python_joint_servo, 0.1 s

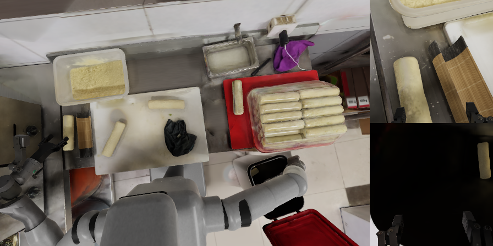R joints 16 66 -115 -33 -5 -41 23, -113 -672 -206, -56 -1 -83, 80 26 -54, 71. L joints 45 44 -63 -114 -31 56 -58, 312 481 128, 68 -25 -69, -24 -96 11, 72. Camera 246 -100 952, 9 -1 -100, -11 -99 0
right.servo_j([0.277, 1.157, -2.004, -0.580, -0.094, -0.718, 0.393])
right.gripper.move(0.071)
left.servo_j([0.779, 0.765, -1.105, -1.983, -0.541, 0.969, -1.004])
left.gripper.move(0.072)

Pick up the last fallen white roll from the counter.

right.gripper.move(0.072)
left.servo_j([0.792, 0.771, -1.110, -1.973, -0.543, 1.012, -0.996])
